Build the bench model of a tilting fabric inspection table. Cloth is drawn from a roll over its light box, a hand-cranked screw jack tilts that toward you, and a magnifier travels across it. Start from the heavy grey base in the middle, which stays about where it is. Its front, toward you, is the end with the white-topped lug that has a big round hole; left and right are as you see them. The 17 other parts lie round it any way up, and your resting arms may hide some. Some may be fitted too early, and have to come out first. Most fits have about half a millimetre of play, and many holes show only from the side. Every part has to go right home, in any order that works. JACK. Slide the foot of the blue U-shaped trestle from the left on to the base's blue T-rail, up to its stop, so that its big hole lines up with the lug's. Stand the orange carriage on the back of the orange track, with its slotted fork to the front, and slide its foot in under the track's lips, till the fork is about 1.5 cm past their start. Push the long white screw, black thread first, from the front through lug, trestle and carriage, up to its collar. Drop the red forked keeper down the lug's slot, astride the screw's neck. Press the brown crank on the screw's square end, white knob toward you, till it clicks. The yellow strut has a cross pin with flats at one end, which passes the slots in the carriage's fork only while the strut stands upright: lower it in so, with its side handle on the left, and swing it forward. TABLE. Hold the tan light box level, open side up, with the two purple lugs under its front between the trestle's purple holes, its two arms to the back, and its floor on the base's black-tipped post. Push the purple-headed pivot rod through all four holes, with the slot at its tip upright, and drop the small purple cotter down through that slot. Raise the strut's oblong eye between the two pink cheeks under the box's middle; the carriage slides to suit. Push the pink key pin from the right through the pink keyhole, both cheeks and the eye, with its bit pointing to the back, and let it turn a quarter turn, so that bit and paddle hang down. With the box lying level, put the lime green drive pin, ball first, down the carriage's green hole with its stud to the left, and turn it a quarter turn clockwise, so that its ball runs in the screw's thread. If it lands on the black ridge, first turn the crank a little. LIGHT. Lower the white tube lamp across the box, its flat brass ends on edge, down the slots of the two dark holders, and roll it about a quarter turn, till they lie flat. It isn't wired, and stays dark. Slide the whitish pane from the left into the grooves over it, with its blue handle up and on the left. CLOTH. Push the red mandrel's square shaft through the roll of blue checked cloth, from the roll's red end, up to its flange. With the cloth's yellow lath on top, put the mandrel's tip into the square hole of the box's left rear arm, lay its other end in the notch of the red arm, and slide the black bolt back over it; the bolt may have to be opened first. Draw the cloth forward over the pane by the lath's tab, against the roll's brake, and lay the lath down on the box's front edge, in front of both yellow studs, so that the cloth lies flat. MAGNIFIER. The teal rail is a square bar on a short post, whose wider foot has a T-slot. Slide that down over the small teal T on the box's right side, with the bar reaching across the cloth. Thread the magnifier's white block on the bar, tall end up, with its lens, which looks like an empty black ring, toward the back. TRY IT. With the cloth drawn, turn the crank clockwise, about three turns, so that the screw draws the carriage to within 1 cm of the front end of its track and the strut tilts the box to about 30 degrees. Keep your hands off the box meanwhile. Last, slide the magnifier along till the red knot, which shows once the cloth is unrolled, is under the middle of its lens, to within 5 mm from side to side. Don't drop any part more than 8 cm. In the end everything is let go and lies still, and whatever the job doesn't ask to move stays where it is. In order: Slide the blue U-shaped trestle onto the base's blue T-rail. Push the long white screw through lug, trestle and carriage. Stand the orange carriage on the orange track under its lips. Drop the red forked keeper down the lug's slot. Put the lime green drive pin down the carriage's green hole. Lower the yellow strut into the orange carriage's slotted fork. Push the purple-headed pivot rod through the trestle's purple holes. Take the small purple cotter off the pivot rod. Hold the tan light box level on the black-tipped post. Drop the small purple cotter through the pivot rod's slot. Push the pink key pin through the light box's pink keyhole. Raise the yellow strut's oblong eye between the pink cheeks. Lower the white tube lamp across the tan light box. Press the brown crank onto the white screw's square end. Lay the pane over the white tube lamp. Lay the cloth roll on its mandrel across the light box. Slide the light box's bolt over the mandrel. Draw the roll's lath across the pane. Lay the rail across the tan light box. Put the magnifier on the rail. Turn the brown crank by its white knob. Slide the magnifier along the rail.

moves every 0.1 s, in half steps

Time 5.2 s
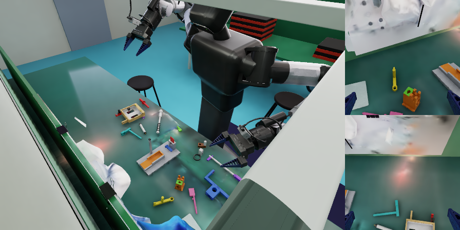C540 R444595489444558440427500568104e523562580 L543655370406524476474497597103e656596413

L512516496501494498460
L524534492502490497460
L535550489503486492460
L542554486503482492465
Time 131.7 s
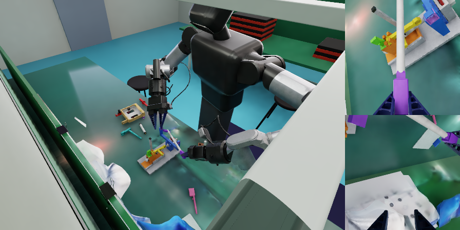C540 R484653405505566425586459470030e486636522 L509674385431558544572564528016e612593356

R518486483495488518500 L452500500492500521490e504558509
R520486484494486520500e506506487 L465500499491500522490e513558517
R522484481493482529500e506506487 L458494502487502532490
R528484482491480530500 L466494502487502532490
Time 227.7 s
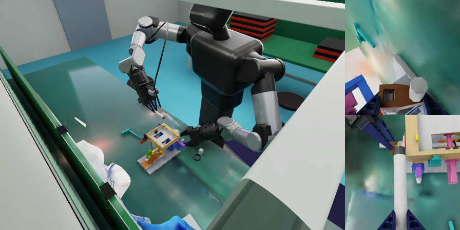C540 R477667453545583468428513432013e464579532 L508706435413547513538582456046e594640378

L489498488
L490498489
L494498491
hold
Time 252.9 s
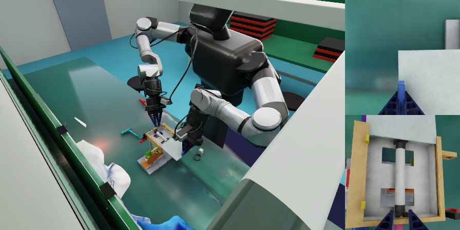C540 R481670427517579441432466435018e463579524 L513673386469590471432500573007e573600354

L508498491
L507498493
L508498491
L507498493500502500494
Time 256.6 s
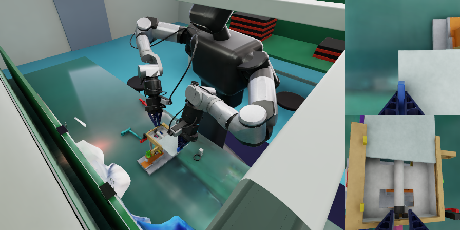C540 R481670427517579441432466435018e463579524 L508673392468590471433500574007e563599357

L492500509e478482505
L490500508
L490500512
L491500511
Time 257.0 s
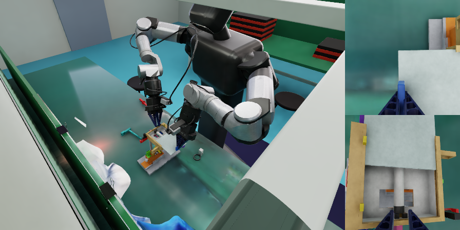C540 R481670427517579441432466435018e463579524 L506673394468590471433500574007e559598358

L492500509
L492500509e481486507
L492500509e480482506
L494500506
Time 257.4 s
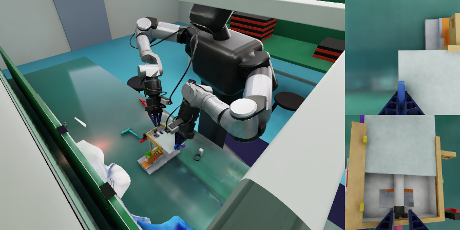C540 R481670427517579441432466435018e463579524 L505673395468590471433500574007e556596359

hold
hold
hold
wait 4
R492498509 L495500508499498502514
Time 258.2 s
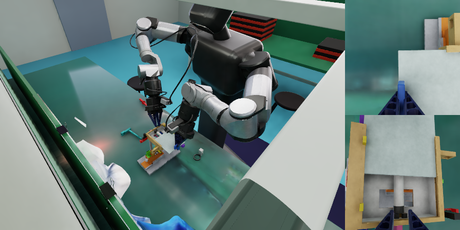C540 R481670427517579441432466435018e463578525 L504673396468590471433500574008e555596360

R483496520 L488500516499498502505
R478494524 L481500523
R478494519 L477500525
R485496512 L483500515e468484517
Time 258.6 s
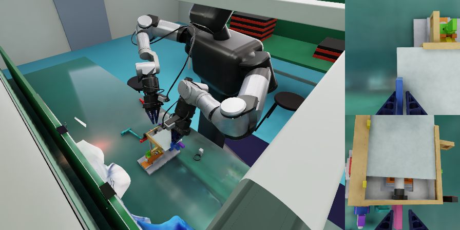C540 R477669432517579441432466435018e464576529 L500673401468590471432500574012e550597363

R486496510 L485500512e473478513
R489496510 L485500512
R487498509 L486500515
R490498508 L490500508
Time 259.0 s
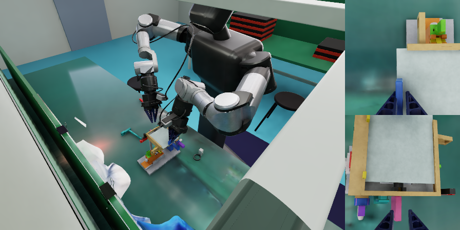C540 R475668434517579441432466435018e464576531 L497673404468590471433500574011e545595366

R490498508 L491500506
R495500504 L496500502e486480508
Re501510506 L496498502e486476508
Re500510504 L494498501
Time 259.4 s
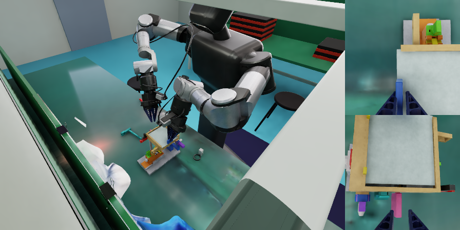C540 R475668434517579441432466435018e464576532 L496673406468590470432500574011e543593368

L494502506
L496502507
L498500503
Le492488505
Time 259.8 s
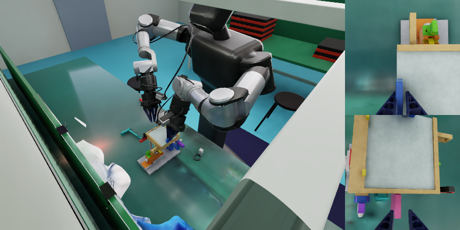C540 R475668434517579441432466435018e464576532 L495673407468590470432500574011e541593369

Le493488503
hold
hold
hold
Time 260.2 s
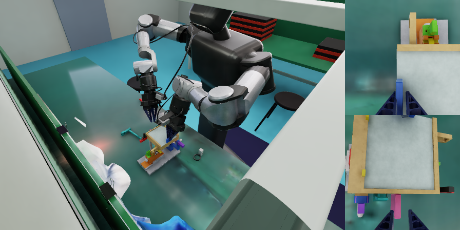C540 R475668434517579441432466435018e464577532 L495673407468590470432500574011e541591369

L500500500500500500513
L500500500500500500513
L500500500498500499507
hold
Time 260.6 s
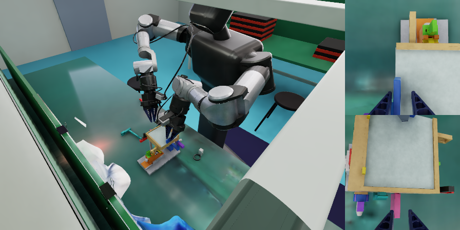C540 R475668434517579441432466435018e464577532 L495673407468590470432500574024e541591369

hold
hold
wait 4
R496502510503506495522 L501484498
R493504519505514489522 L501466498
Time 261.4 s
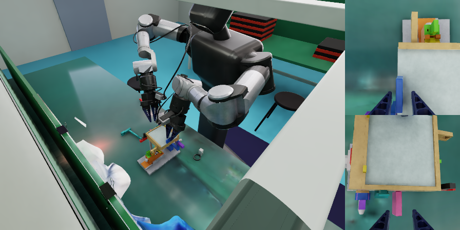C540 R474668436517579442429469437032e465576533 L495671407469590469432502574024e541590369

R490508531507522485512 L510456480502510501540
R488512537509526482500 L522456462503520499540
R497510527508516488500 L518472471503512499540
R494508525508516488500 L521488471503516499524
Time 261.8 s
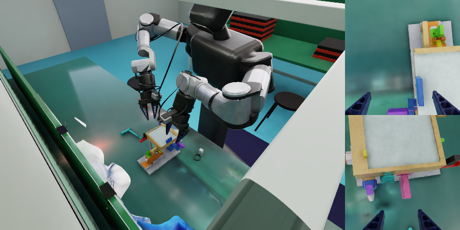C540 R472670442517581443417480447039e466576537 L499664400467591474441501580075e550583362

R492508531507520485500 L533498455504526498511
R489508529506520487500 L536502451503522499500
R493510529509520486500 L538508455501524498500
R491510532510522485500 L541512450501528498500
